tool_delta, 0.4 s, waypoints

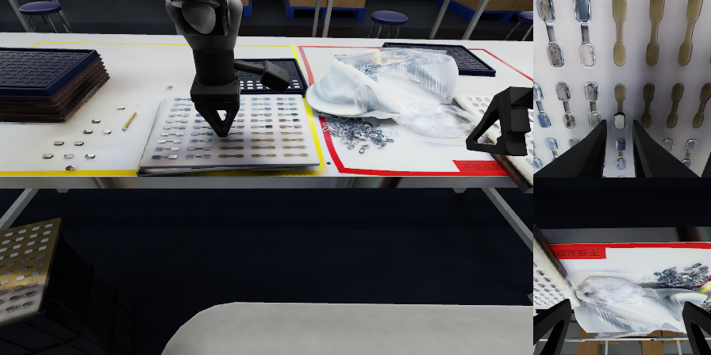R 305 195 258, -2 83 56, -100 -3 0, 89. L -71 267 385, 0 100 1, 4 1 -100, 21. Base. Camera 302, 2 71 70, 100 -2 0

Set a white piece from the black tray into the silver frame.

R500500500500501500501 L501503467499500500501 B500500500
